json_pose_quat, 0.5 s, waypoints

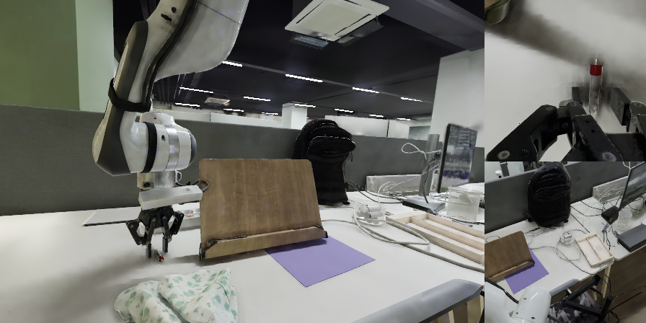R 575 320 16, -1 -1 -100, -31 95 0, 37. Camera 51 311 305, 92 -39 -10, -38 -92 5
{"arm": {"position": [0.575, 0.320, 0.016], "rotation": [0.005, 0.159, -0.987, 0.003], "gripper": 0.037}}

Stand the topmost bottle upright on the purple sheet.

{"arm": {"position": [0.552, 0.302, 0.071], "rotation": [0.012, 0.136, -0.991, 0.006], "gripper": 0.036}}
